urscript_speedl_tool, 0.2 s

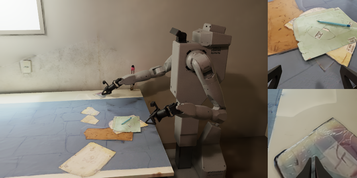R -314 861 2213, -81 58 -3, -5 -2 100, 6. L 107 772 1488, -77 54 33, 39 0 92, 90. Base. Head 0 60. Camera 884, 0 34 94, 100 0 0

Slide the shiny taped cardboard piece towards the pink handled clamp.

speedl(in_tool([0.030, 0.061, 0.076, -0.31, 0.03, 0.31]), a=5) # right
rq_move(238) # right
speedl(in_tool([0.000, 0.000, 0.000, 0.00, 0.00, 0.00]), a=5) # left
rq_move(0) # left
set_base([0.000, 0.000, 0.00])
set_head([0.00, 0.00])
